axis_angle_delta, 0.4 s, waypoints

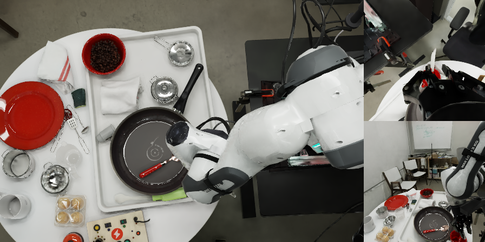R 324 158 175, -35 32 -88, 67 74 1, 44. Camera 444 244 1497, -2 -22 -98, -100 8 0

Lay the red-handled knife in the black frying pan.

position: -1.9 1.5 -6.3; rotation: -0.11 0.02 0.99 2.7; gripper: 4.4
